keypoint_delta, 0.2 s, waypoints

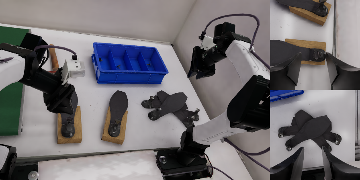R 415 510 666, -5 87 48, 100 1 9, 35. L -35 562 437, 82 54 17, 29 -16 -94, 48. Camera 715, 22 69 69, 95 -30 0

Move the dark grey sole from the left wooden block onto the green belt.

R500500500495500499504500500 L506513495502491494511491487
